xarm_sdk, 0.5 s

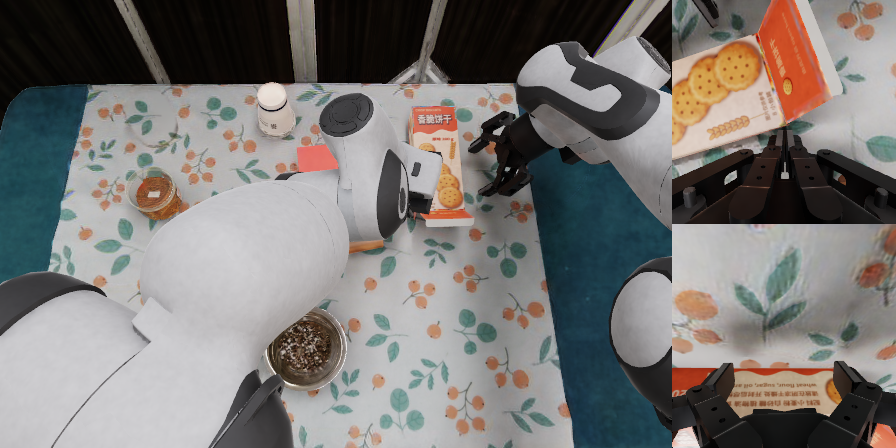R 657 -279 36, -9 48 -87, -99 -11 4, 85. L 573 -139 44, 2 -36 -93, -96 27 -12, 1. Camera 236 -14 844, 36 0 -93, 2 -100 1
right.set_servo_cartesian([656.9, -279.0, 35.9, 177.2, 29.2, -84.8])
right.set_gripper_position(849)
left.set_servo_cartesian([572.8, -139.3, 43.8, -172.5, -19.5, -108.1])
left.set_gripper_position(13)

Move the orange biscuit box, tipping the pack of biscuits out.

right.set_servo_cartesian([662.9, -284.7, 26.6, 177.7, 28.6, -83.0])
left.set_servo_cartesian([597.4, -138.6, 38.7, -171.8, -19.5, -104.7])
left.set_gripper_position(0)
